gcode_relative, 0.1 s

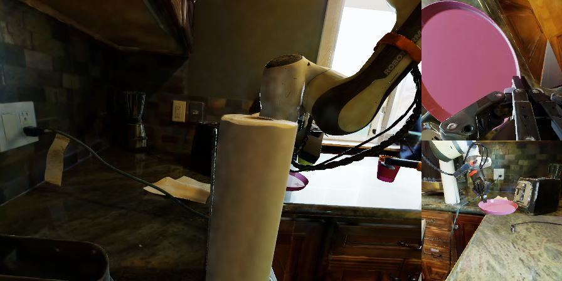R 420 68 72, 16 -33 -93, -37 85 -37, 2. Camera 97 552 309, 77 -59 -22, -59 -80 8

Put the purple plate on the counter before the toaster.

G91 G1 X0.3 Y7.2 Z-4.0 A0.0 B-0.1 C1.0 S0.5
